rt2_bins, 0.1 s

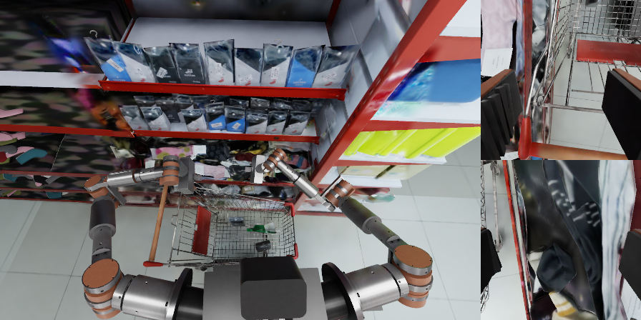R 558 -30 419, 35 21 -91, 93 -15 32, 72. L 439 265 570, 10 -9 -99, -99 0 -10, 49. Camera 25 55 1538, 48 -2 -88, -4 -100 0

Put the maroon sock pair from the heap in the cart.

0 143 121 135 126 125 123 0 128 128 128 128 128 128 79
